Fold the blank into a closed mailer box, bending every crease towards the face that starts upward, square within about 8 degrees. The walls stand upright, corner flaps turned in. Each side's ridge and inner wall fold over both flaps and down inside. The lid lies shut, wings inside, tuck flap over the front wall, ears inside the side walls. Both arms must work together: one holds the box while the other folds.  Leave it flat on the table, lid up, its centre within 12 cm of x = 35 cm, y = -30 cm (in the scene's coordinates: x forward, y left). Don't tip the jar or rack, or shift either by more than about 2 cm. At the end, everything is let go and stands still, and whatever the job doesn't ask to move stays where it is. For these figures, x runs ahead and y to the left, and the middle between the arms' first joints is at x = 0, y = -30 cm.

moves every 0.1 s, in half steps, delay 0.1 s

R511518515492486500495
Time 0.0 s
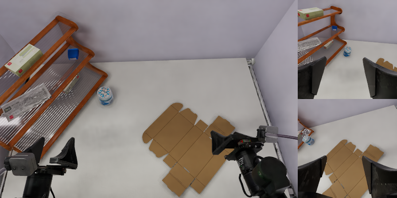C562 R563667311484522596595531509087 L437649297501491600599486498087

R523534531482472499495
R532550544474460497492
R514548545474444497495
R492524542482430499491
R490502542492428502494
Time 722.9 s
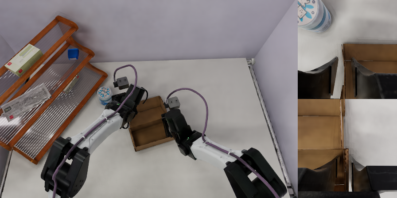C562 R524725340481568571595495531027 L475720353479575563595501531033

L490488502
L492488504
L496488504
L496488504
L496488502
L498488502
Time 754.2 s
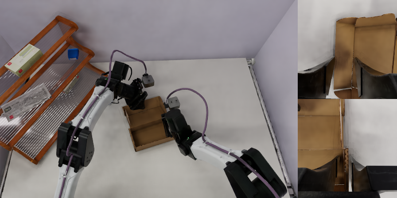C562 R524725340481568571595495531027 L495721362573567515535482408048

L513532517495496488500
L513542513496498494500
L510546510
L506548508
L504550506
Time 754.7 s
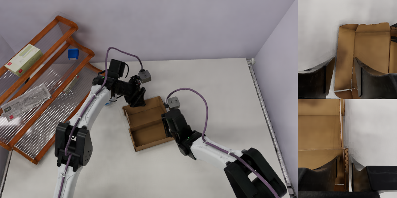C562 R524725340481568571595495531027 L496718364577562517537479409048

L504550504
L504552504
L504552504
L502548502
L502532502
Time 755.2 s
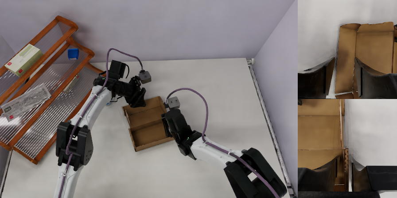C562 R524725340481568571595495531027 L496722364577562516537477410048

L500506504
L500502504
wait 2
L498504502
L498506500
L498506500
L500510498
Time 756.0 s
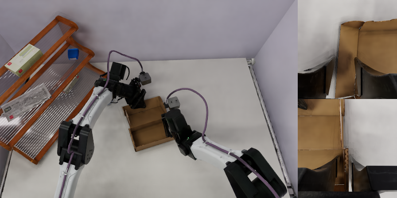C562 R524725340481568571595495531027 L496724364578561515537476410048

L498512498
L498512496
L498512494
L496512494
L496512492
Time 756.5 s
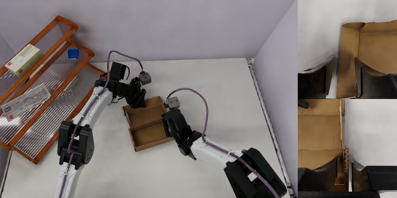C562 R524725340481568571595495531027 L497724365578561516537477410048

L496512492
L500500500500500500500
L500500500
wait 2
L500500496
L500500494
L500500490
L503500486
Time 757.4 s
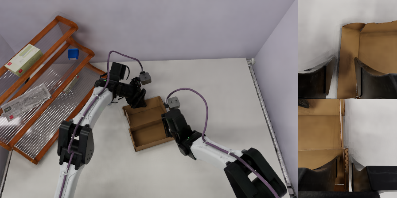C562 R524725340481568571595495531027 L497724365578560517536478409048

L503500484
L501500480
L503500476
L503500474
L503500474494500504500
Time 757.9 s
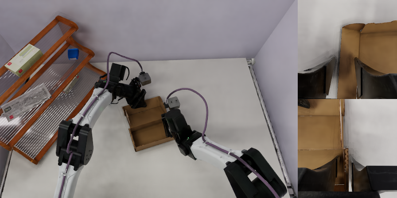C562 R524725340481568571595495531027 L497725366579558518536480409048

L503498474494500504500
L503498474492500504500
L503498474492500504500
L503498474490500504500
L503498474490500504500
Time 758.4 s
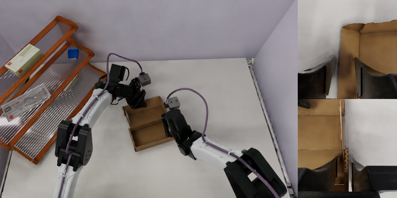C562 R524725340481568571595495531027 L497725365579558519536481409048

L503498476490500504500
L503498476490500506500
L503498480492500504500
L501498484494500504500
L496498492
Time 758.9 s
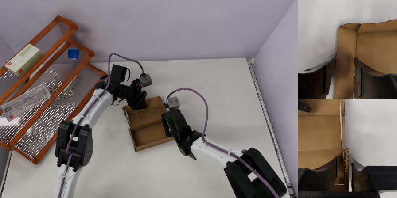C562 R524725340481568571595495531027 L498724363579559517535478409048

L494498498
L492498502
L492498502
L492498502
L494498502
L494500504
L494498504
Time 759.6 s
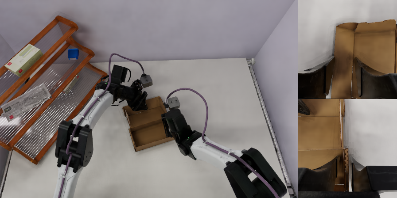C562 R524725340481568571595495531027 L498724362579560516536477409048

L494498504
L496496504
L496494502
L498492500
L500488500
L500486500
L502482500
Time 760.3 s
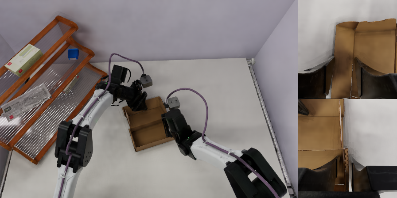C562 R524725340481568571595495531027 L498724362578561516536477410048

L502478500
L504476500
L506472498
L508468496504502496500
L510462496506502494500
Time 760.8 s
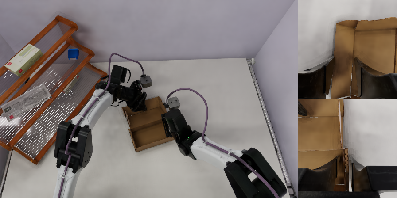C562 R524725340481568571595495531027 L497724361577562516538477410048

L514460497506502494500
L516456497506502492500
L520454499508504490500
L522454497508504490500
L524454497506504490500
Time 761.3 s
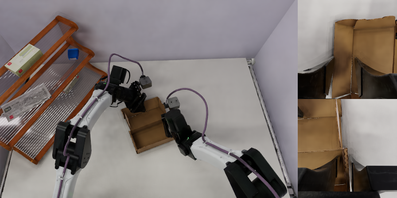C562 R524725339481568571595495531027 L496724359575564516539477411048

L526456499506504490500
L526458501507504488500
L526460501509504488500
L526460503509504488500
L526460501507504488500
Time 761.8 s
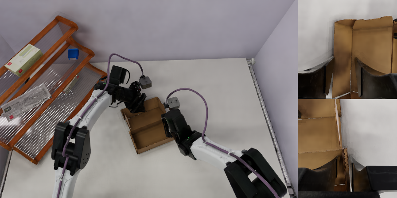C562 R524725339481568570595495531027 L495723358575564516539477411048

L526462503507504488500
L526464503507506488500
L526466505508506490500
L522470505508506490500
L511476513508504492500
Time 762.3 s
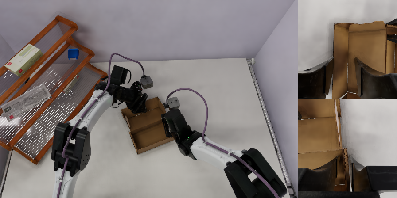C562 R524725339481568570595495531027 L498721357576563515538475411048

L497480520508500494500
L491484524510498498500
L491488524510498498500
L489492520508496500500
L489494516506498500500
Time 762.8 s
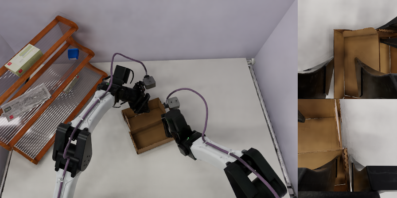C562 R524725339481568570595495531027 L501719357579560514535475410048

L492496510
L496498506
hold
L500504498
L500506498
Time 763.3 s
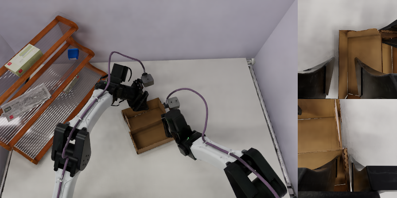C562 R524725339481568570595495531027 L500718359579559516536477409048

L500506496
L500506496
L500506496
L500506496
L500506496
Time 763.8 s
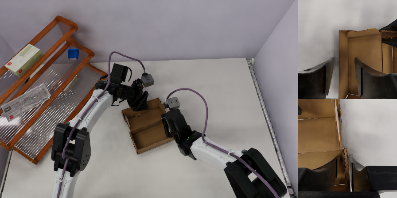C562 R524725339481568570595495531027 L500718359579559516535478409048

L496510494494500506500
L492512490490500510500
L489516487485500513500
L485528485481500517500
L481548481477500519500
L477572475471500523500
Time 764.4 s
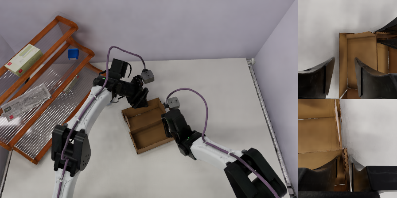C562 R524725339481568570595495531027 L499711360578561516535479409048

L479586471469500521500
L481586473473498517500
L487574475477498513500
L491562482484498509500
L493560484484500507500
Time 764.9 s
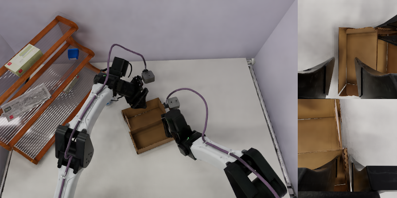C562 R524725339481568570595495531027 L497713358574566512536476410048

L493560486486500507500
L495558486486500507500
L494546490490500506500
L496524494494500504500
hold
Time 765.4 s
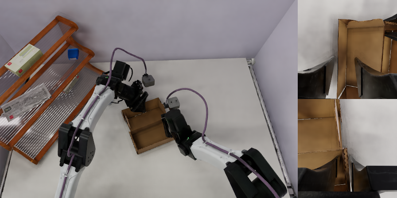C562 R524725339481568570595495531027 L496720356572569508538471412048

L502494500
L502494502
L502494502
L502494502
L502494504
L502494504
L502494504
L502496502
hold
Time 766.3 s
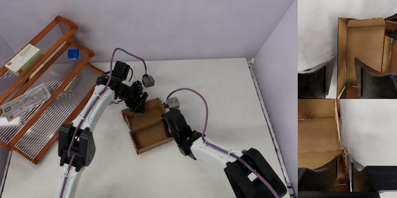C562 R524725339481568570595495531027 L496721356571570507538471412048

hold
hold
L504500500
L504500498
L506500498
L506500496
L504500498
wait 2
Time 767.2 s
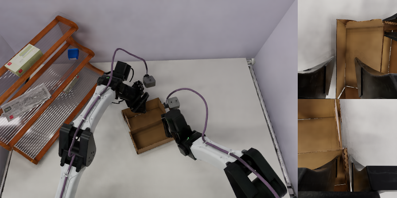C562 R524725339481568570595495531027 L497720356571570507537471412048

hold
hold
hold
L500494500502500498495
L500492500502500498495
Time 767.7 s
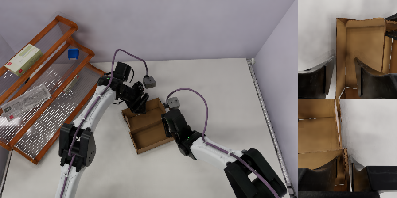C562 R524725339481568570595495531027 L497722355571570507537471412048

L500490500502500498494
L502482504504500498494
L502480504504500498495
L502480504504500498494
L502480504504500498494
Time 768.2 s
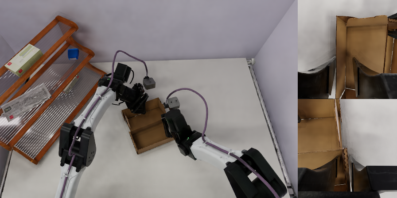C562 R524725339481568570595495531027 L497723355571570506537470412039

L502482504504500498494
L502486502502500498495
L500494502
hold
hold
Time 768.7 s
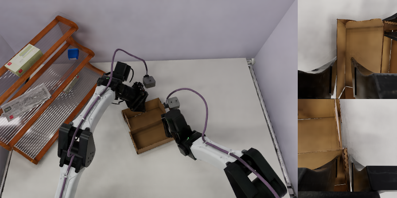C562 R524725339481568570595495531027 L497720355572569508537472411031

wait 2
L502502500500500500495
L502502498500500500495
L502502500500500500494
L500502500500500500494
L500502500498500500495
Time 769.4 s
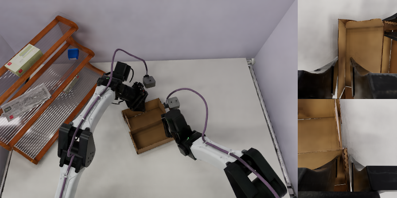C562 R524725339481568570595495531027 L497720355572569508537472411025

L500502500498500500495
hold
L500506498
L498508496
L498510494
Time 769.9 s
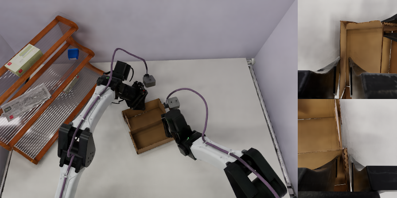C562 R524725339481568570595495531027 L497719356572569508537473411019

L500510494
L500512494496500500495
L500512496498500500495
L498512496498500500494
L500512496498500500494
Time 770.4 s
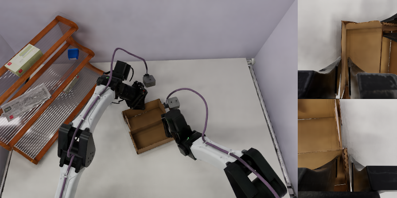C562 R524725339481568570595495531027 L497719356572569508537472411015

L500512496498500500495
L500508496
L500504500
hold
L502494504
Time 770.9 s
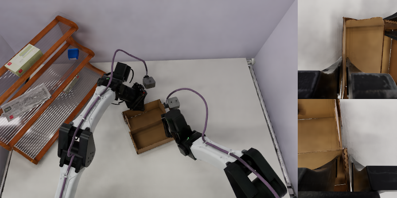C562 R524725339481568570595495531027 L497721355571570507537471412009

L502496504502500500495
L502496502500500500495
L502496502500500500495
L500496502
L500496502
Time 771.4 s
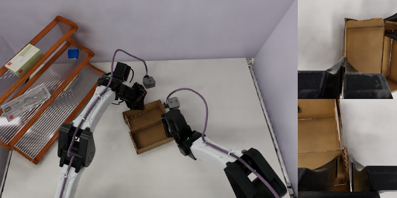C562 R524725339481568570595495531027 L497721355572569507537471412001

L500496502
L500496502500500500507
hold
hold
L502506496
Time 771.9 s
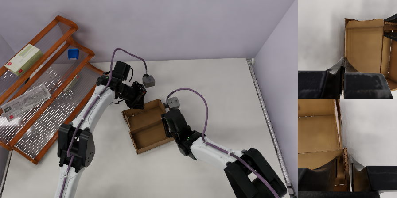C562 R524725339481568570595495531027 L496720356572569508537472412002

L502508496
L502508496
L502508496
L502508496
L502508496
L502508496
L502508496
L502506496
L502506498
L502506496
L502506498
hold
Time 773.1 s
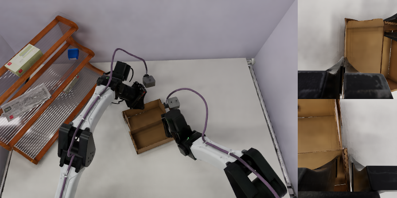C562 R524725339481568571595495531027 L497720356572569508537472412002

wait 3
L498492502506500502500
L498484504510500504500
L496476506514500507500
L496466508520500509500
L494458510524498511500
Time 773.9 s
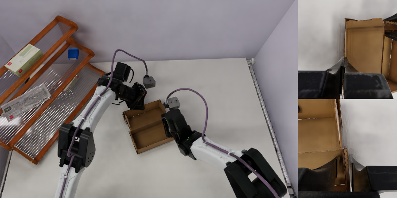C562 R524725339481568571595495531027 L497721355572569508537472412002

L494448510527498513500
L493440512529498513500
L493434512529498513500
L491426514531498513500
L491418514534500512500
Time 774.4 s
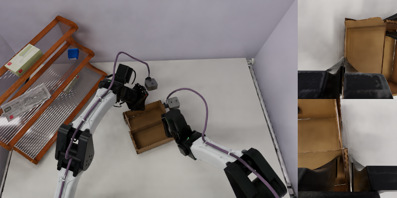C562 R524725340481568571595495531027 L497721355568572513538480410002

L491412514536500512500
L491406512538498510500
L494404508538498510500
L496406504536498510500
L500406502536500510500
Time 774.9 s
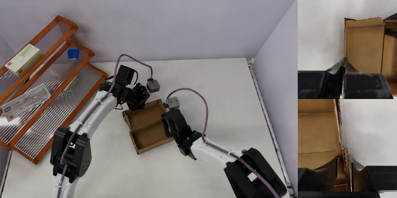C562 R524725340481568571595495531027 L497716355563574522540493408002

L502410498536500510500
L504412494536502510500
L506414490534502510500
L506422492528502505500
L506432492520502503500
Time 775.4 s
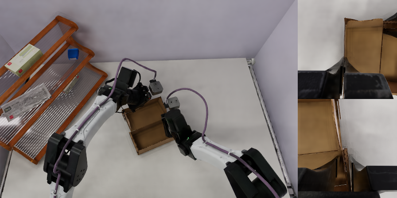C562 R524725340481568571595495531027 L496710355558574533540509409002

L506442494514502501500
L506448494512502499500
L506448494512502499500
L506448494510502498500
L504450494510502498500
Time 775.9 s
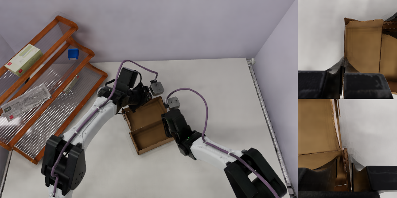C562 R524725340481568571595495531027 L496708355557574536540513409002

L504460496508502498500
L504478498
hold
L498512504
L496514504
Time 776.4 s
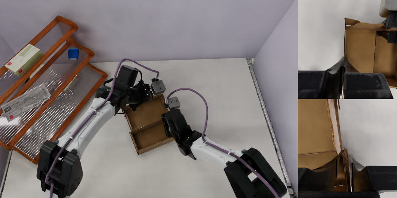C562 R524725340481568571595495530027 L498700354558571539539517409002

L496514504
L498514504
L498514504
L498512504
L498512504
L498512504
L498512504
L498512504
L498512504
L498512504
L498510502
L498504502
hold
